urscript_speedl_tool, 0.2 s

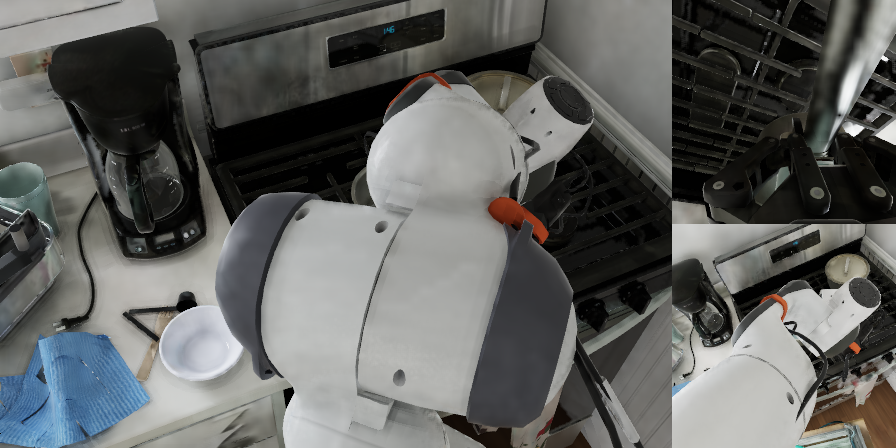R 156 790 675, -29 93 24, -66 -1 -75, 23. Camera 969, -1 76 66, 100 1 0

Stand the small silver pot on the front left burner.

speedl(in_tool([0.034, 0.025, 0.112, 0.00, 0.00, 0.00]), a=5)
rq_move(255)
